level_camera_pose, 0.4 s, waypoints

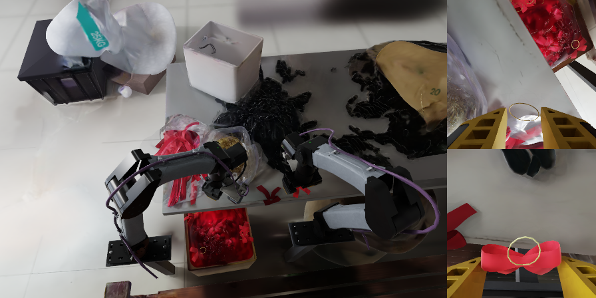R 260 860 364, 9 100 -4, 95 -7 30, 63. L -34 860 351, -1 100 -1, -48 -2 -88, 28. Camera 915, -1 85 52, 100 1 0
R565715341509600496595493530063 L492715338499600499452498412028

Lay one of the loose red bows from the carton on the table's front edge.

R565720345507600501596493527058 L493719337501600499447500415023
